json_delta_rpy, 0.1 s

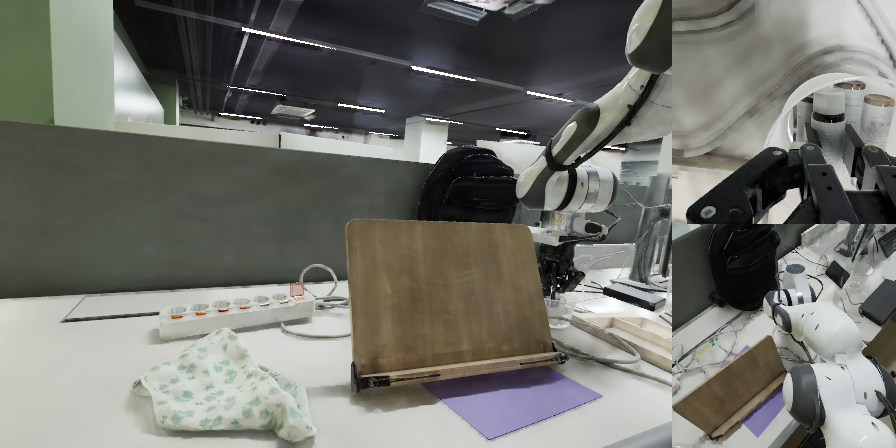R 559 -498 61, -2 2 -100, 99 -13 -2, 23. Camera 44 310 308, 91 -39 -12, -39 -92 7

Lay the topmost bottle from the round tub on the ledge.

{"arm": {"position": {"x": -1.1, "y": 0.5, "z": 12.6}, "grip": 0.00}}
